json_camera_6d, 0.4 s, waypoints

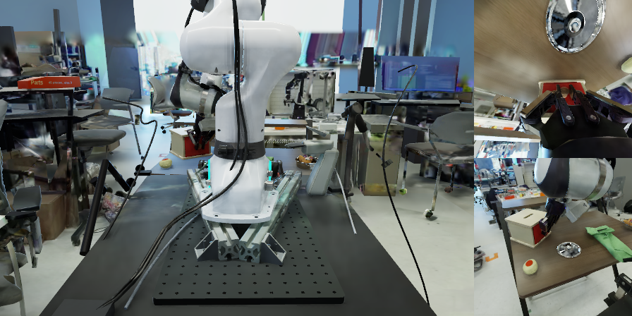R -161 -50 1512, -20 79 58, -85 15 -50, 23. Camera 413, 0 -96 -27
{"arm": {"position": [-0.161, -0.050, 1.512], "rotation": [0.478, 0.597, -0.645, -0.855, 0.146, -0.498], "gripper": 0.023}}

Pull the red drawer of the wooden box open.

{"arm": {"position": [-0.132, -0.035, 1.466], "rotation": [0.478, 0.596, -0.646, -0.855, 0.145, -0.499], "gripper": 0.000}}
